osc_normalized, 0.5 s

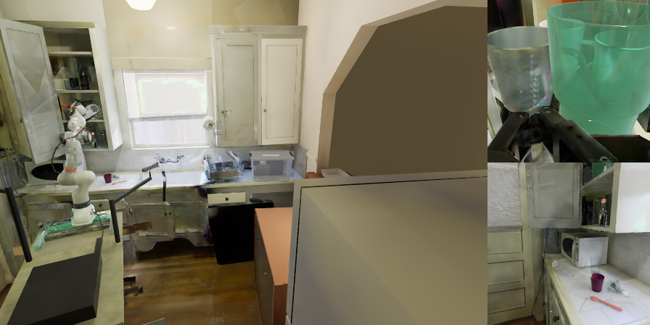R 802 -7 722, 89 41 -21, 42 -91 0, 73. Camera -2258 -447 1061, 88 -37 -31, -39 -92 0

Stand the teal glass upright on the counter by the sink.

[-0.306, -0.107, -0.003, -0.001, 0.003, 0.025, 0.29]
